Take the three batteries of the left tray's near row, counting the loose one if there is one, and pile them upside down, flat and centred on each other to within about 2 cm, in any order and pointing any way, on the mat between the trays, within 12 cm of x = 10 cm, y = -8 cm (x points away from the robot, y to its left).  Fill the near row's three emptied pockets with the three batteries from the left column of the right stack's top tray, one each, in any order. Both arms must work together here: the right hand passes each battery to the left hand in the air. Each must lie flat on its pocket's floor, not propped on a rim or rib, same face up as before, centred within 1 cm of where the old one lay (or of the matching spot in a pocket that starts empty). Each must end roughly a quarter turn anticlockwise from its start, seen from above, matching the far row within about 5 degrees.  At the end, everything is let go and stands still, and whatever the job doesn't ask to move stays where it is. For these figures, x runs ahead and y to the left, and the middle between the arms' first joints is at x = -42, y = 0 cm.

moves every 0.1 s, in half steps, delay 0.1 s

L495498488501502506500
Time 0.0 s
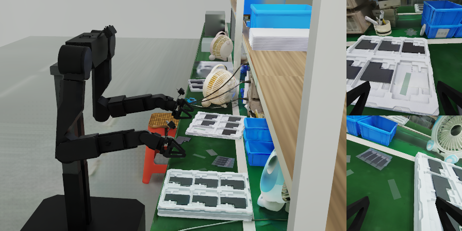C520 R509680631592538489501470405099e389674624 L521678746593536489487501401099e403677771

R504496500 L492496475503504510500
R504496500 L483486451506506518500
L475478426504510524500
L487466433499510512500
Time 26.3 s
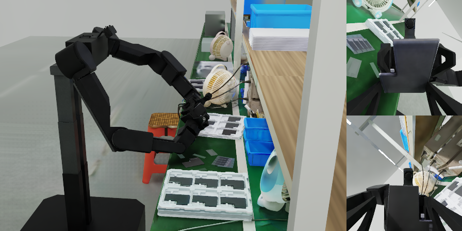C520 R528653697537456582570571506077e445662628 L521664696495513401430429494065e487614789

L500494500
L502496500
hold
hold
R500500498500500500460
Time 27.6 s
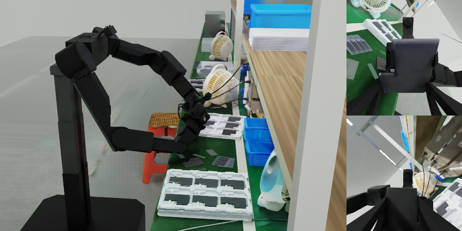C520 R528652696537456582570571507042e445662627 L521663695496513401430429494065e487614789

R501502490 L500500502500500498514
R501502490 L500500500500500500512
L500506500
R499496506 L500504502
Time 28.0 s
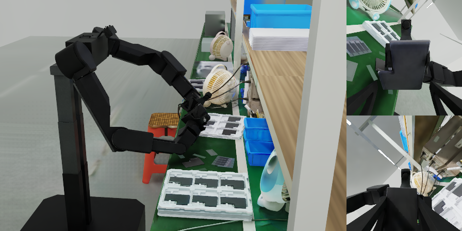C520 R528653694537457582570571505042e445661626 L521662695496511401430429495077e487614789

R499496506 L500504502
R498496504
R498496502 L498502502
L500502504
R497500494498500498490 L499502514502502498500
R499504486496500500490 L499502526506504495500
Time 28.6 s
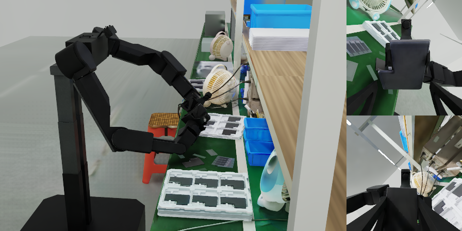C520 R528653694537457582570571505042e444661624 L520663695494512401429429496077e486613790

R498518476482502504490 L500504546515508490500
R497530464472506505490 L504502558521510484500
R492536455464508503490 L516502565524514480500
R488542459462508506490 L516506565526518477500
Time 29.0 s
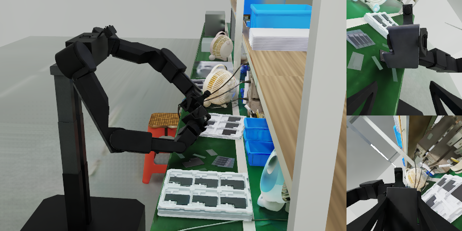C520 R529658688542476587568572487042e441660618 L519664705485526405421438495077e486609792

R482544464462508506490 L531522571528516477500e499482510
R484538463464508505490 L542524580526512479500e499488508
R486524475478504504490 L544516560517500484500
R486526477476504504490 L538518561519502484500
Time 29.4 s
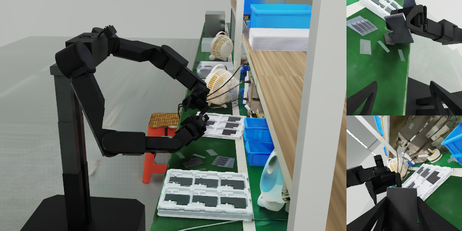C520 R528663683547494588565570470042e437658610 L522669715480541411415448495077e486606793

R488540477468506505490 L535516567522512480500
R484530477476502504490 L541506554517506484500
R484534475475502507490 L545508552517504484500
R484542475469504507490 L536514557520512480500
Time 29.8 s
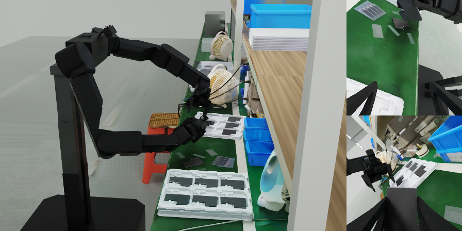C520 R529668678551511585561565455042e435656605 L525673727476556420409458498077e487605793

R482534482474502505490 L534510541515506485500
R482536478475504507490e478500484 L538502538513506485500
R482544478467504509490e481500486 L535510549520514480500
R482532482478504506490 L538504537513506485500
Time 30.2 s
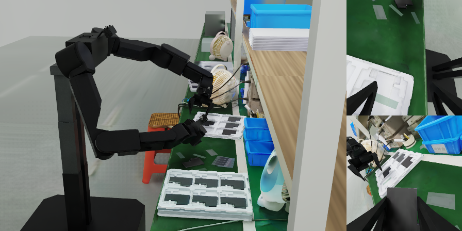C520 R527675674553531579556556440042e433655602 L528678738476571433405470502077e487604792

R487528473476504504490 L536498537511504485500
R489540469469506507490 L533514549518512482500
R486532475476504504490 L527504532509506487500
R484534479475502507490 L531502525509506487500
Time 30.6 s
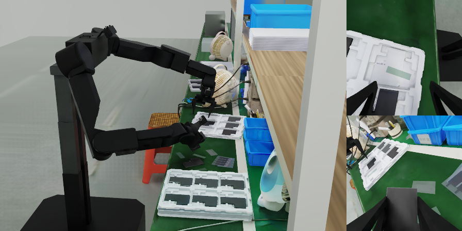C520 R527678668556544570552547428042e431654600 L534680748480580443402479505077e488603792

R482544476467504509490 L525516546518516482500e511476485
R484534481477502506490 L521502526509508489500
R486526479474502505490 L520506544523516486500
R487534471465506507490 L521516546522518482500
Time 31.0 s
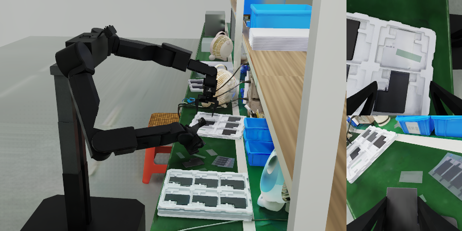C520 R526684664557559557547534418042e431653598 L538683757484587454401489512077e489601790

R485530469461506508490 L517524551528520479500
R485524471461506508490 L514522537524522482500
R490518475462504506490 L509526529517516486500
R496510480468502503490 L504528524511508491500
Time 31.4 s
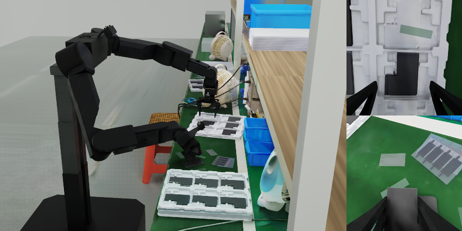C520 R523691657555575535540513409042e432652597 L542689765492596472403499524077e490600789

R499506486480502502490 L497522510506504497500
R499512490488500501490 L493524509
R499516492490500503490 L492530505
R499520490490500503490 L493532507
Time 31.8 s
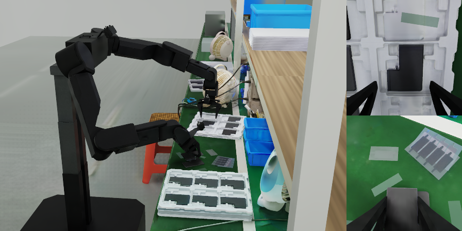C520 R523693656555579527539504408042e433651597 L543692766494596473403501525077e490601788

R501518492492502501490 L496528502
R501518490494502503490 L498520500
R499522492 L498518502
R499526494 L498522504
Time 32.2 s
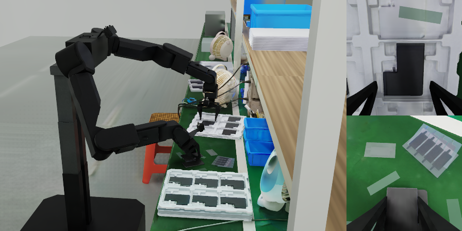C520 R523694655555580524538502408042e433651597 L543695766494596473403501525077e490603787

R500528496 L498524502
R498524498 L496522502
R496518500 L498514502
R496516502 L498508504
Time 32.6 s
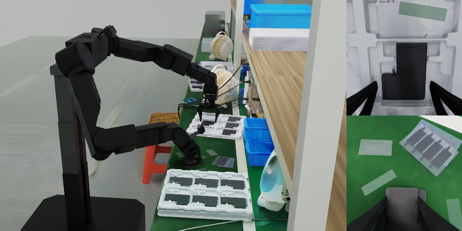C520 R523696654555580524538501407042e433651598 L543697766493596473403500525077e491604785

R496514502 L498506504
R496514502 L498506500
R496514502 L496506500
R496512502 L498506500
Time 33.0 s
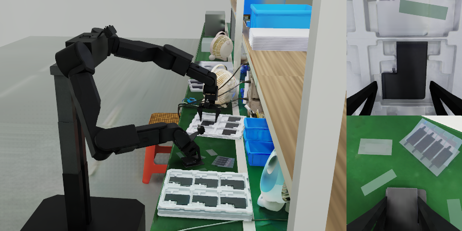C520 R523697654555580524538501408042e434651598 L543697767493596474403500525077e491604785

R498508500 L498506500
R498504500
hold
hold
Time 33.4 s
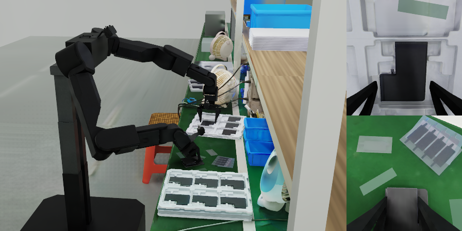C520 R523698654554581523538501408042e434652598 L543698767493596474403500525077e491604784

hold
R500500500500500500530 L500502500
R500500500500500500530 L500504500
R500498500500500500523 L500506500500500500475
R500496500500500500505 L500506498500500500475
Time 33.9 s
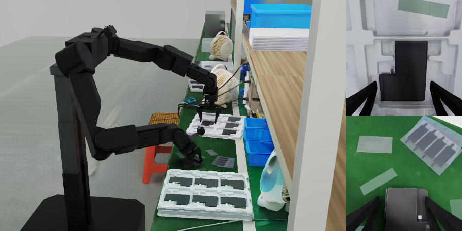C520 R523698654554581524538501408070e434652598 L543698767494596474403500525067e491604784

R500484500 L498504498500500500485
R500472502 L496504498500502500488
R503454506510498497500 L498498502500502500488
R507440507515496492500 L500494504500502500488
